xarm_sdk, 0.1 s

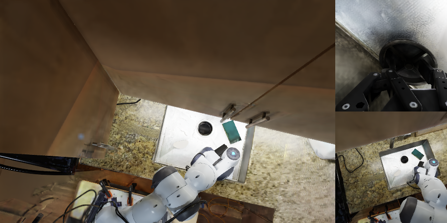R 357 -460 30, -26 -8 -96, 70 -71 -13, 38. Camera 329 -133 1761, 17 4 -98, 22 -98 0
arm.set_servo_cartesian([357.3, -459.7, 30.0, -172.5, 13.8, 46.4])
arm.set_gripper_position(389)

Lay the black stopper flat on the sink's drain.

arm.set_servo_cartesian([359.4, -459.5, 24.3, -172.5, 13.6, 46.2])
arm.set_gripper_position(392)
